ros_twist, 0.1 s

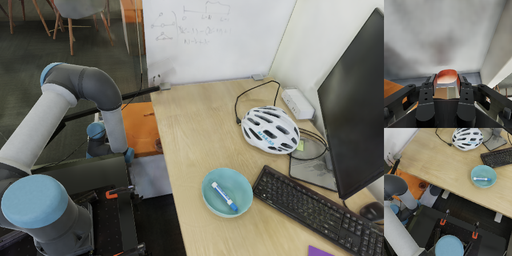R 661 -148 -255, 72 -18 -67, 28 96 4, 34. Camera -326 -231 740, 62 -28 -73, -32 -94 8

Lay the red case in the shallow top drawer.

twist: {linear: {x: 0.003, y: -0.005, z: -0.013}, angular: {x: 0.01, y: 0.04, z: 0.00}}
gripper: {position: 0.000}
